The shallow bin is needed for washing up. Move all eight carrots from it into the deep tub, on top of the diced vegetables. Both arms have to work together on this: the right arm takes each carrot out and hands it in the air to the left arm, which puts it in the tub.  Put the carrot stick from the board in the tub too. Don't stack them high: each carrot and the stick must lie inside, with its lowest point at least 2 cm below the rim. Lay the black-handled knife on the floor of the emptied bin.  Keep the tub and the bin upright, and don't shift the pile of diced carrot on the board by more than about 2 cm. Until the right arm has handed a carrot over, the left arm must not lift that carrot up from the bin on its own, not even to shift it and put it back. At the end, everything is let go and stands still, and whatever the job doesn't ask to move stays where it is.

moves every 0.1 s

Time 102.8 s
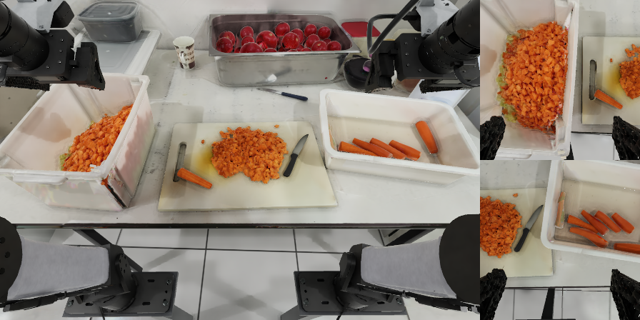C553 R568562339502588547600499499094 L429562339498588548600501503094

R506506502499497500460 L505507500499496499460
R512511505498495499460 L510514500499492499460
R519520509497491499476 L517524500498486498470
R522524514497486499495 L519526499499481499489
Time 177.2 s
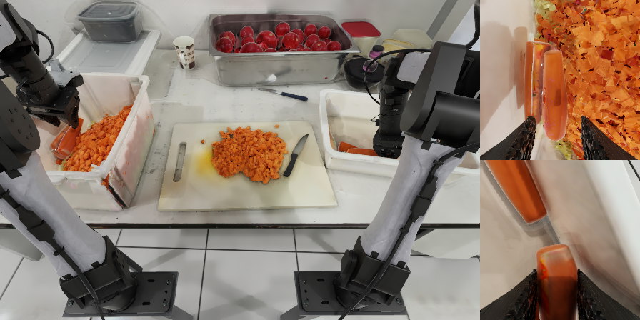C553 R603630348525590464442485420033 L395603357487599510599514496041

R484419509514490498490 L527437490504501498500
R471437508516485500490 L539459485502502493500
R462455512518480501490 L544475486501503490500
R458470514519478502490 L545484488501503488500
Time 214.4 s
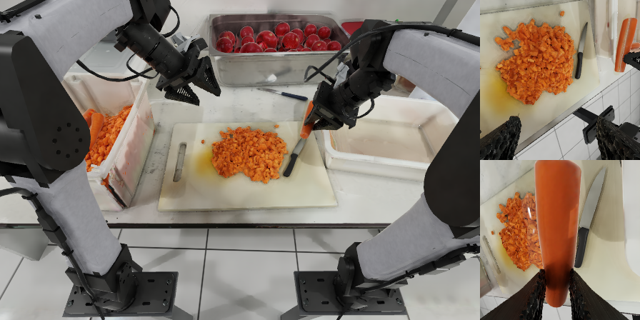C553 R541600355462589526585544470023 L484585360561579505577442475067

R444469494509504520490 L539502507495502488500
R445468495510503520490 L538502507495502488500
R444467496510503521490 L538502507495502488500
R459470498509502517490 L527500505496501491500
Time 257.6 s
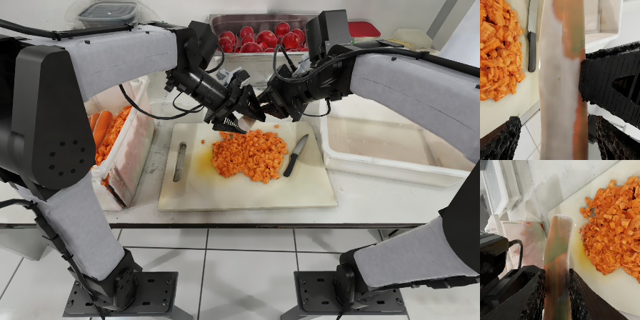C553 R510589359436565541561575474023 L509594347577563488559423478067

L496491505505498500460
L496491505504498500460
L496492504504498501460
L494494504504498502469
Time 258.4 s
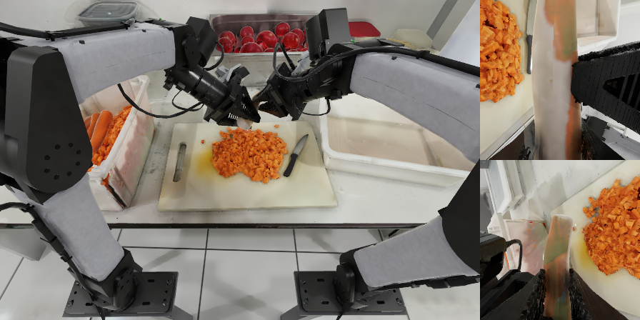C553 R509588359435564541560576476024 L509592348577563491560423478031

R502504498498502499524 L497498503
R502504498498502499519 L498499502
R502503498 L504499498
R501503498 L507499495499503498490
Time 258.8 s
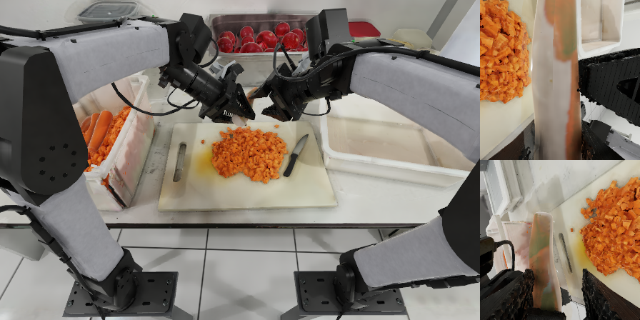C553 R510588360436565541560575474045 L506592350576564495562425478031

R500502498 L507499496499503498490
R508494495 L497499497500501501490
R515485492 L489498497500500504490
R524487489498499495500 L475496498500498508490
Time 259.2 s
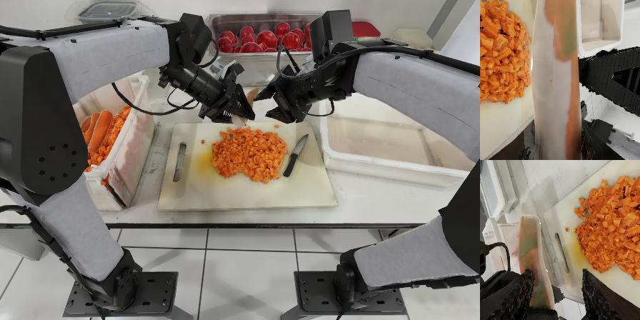C553 R514589359438568540560573469045 L506592350576565495562426476031

R526487487498498491500 L464495497501497513490
R522499488497496485500 L454492498502495516490
R519514488495496481500 L451493496502494517490
R519526489493497478500 L451495494500495518490
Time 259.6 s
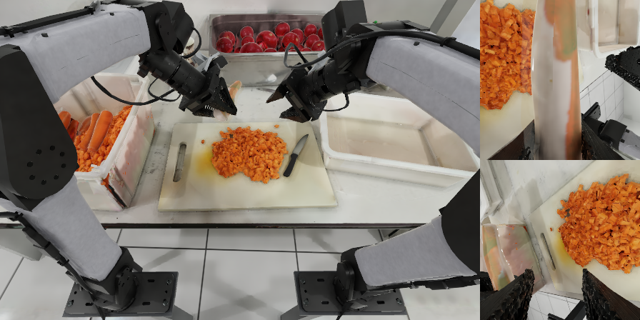C553 R520588356445575538567566467045 L496589351569573501571434475031

R520533493491498476500 L451498492499495519490
R520536494490498475491 L450499493499495519490
R519535495491497475491 L450499492499495519490
R520533495491497475495 L449497491499494519490
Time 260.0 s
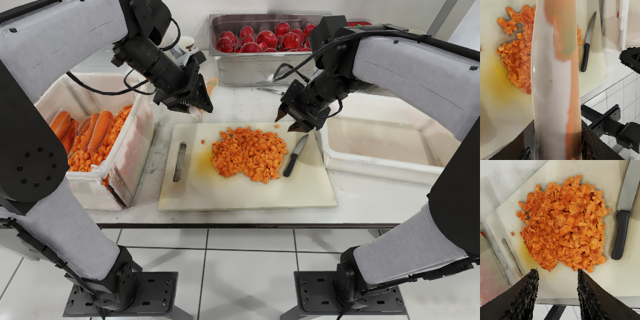C553 R527601354466590528581543460037 L481588352555583508583448478031

R521533496491498475500 L449496492499494519490
R521533496491498475500 L449496491499494520490
R521533495491498475500 L449497491499494520490
R522532495490498474500 L449497491499495520490
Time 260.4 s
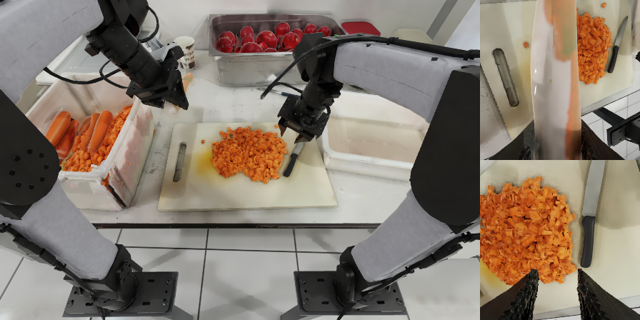C553 R532611353487597519588520457037 L467586353540591514591463481031

R523533494490498474500 L449497491499494519490
R517523495492498480500 L448496491499494519490
R512511497496499487500 L449496491499494519490
R507503497498499493500 L449496491499495518490
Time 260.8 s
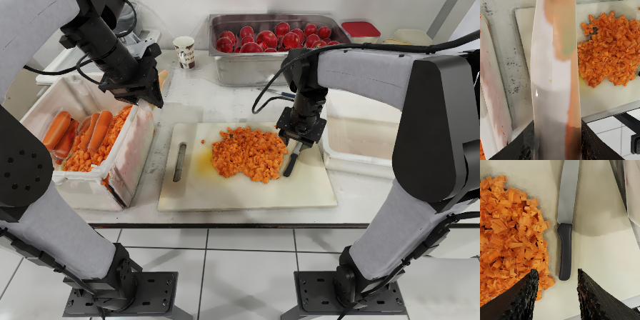C553 R536618352503599513590503457037 L453585353524595519597478485031

R504501497498499495500 L449497491499495517490
R502501496497498496500 L448498491498495516490
R502501496497498497500 L449499492498496515490
R501501497497498497500 L450499492498497513490
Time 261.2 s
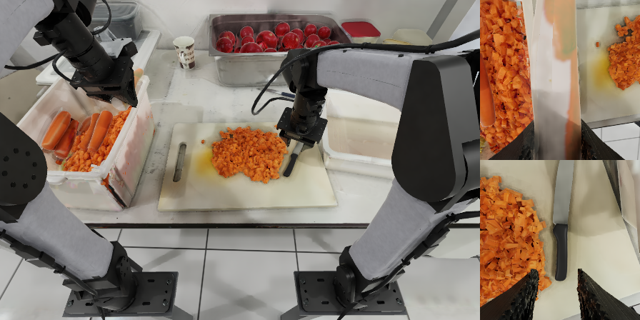C553 R537618352505599513590501457037 L440584353513597522599489489031

R500501498 L451500492498497511490
L451500493498497511490
L452501494498498510490
L453501495498498510490
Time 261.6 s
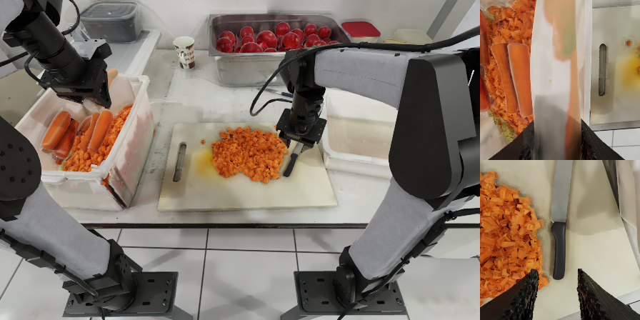C553 R537618351507599511591498458037 L425584352504597523600498493031

L452503497498498510490
L452505499498498510490
L451508502498498510490
L464509504498499508490
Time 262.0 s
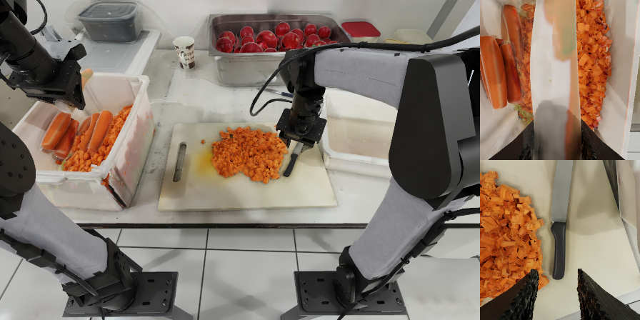C553 R537618351507599511591498458037 L413583350497597525600505495031

L467515506497499506490
L470518506497499505490
L468521505497498505490
L474520504497498504490
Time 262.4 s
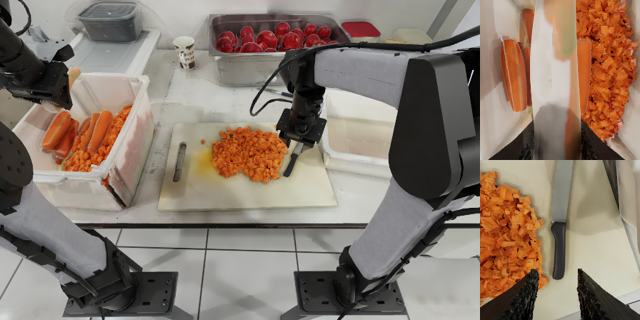C553 R537618351507599511591498458037 L405584351492596527599510495031

L480523503496498503490
L483526502495498502490
L483527501494498501490
L483526500494498501490
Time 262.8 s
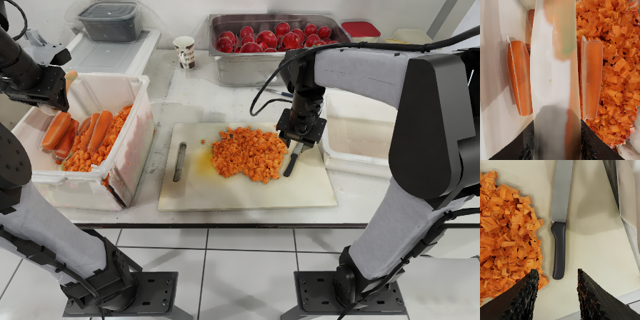C553 R537618351507599511591498458037 L402586352490595528599511495031

L484525500494498501490
L485526500494498501490
L485526500494497501490
L486525500495497501490
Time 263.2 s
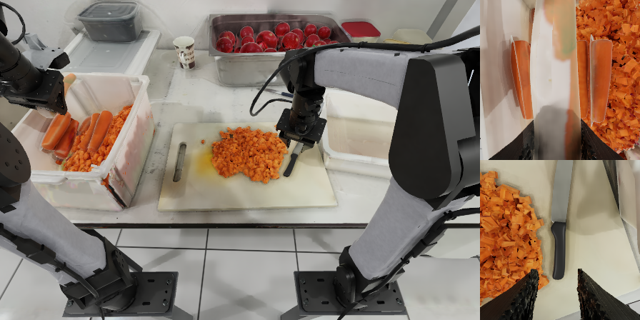C553 R537618351507599511591498458037 L400588352490595528599512494031

L488523499495497501490
L489520499495497500490
L490518499495497500490
L491517499494497500490
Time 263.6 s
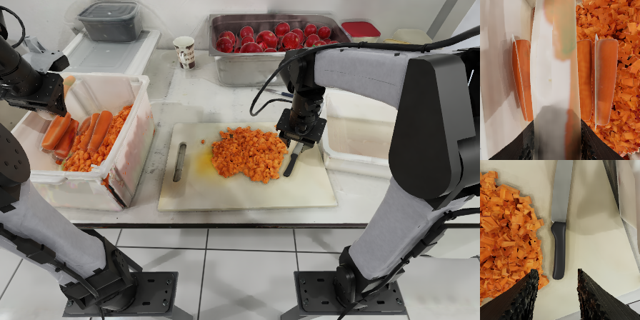C553 R537618351507599511591498458037 L399589352489595528599513495031

L492517499494497500490
L492517499494497500490
L493514499495498500490
L495509498497498501490
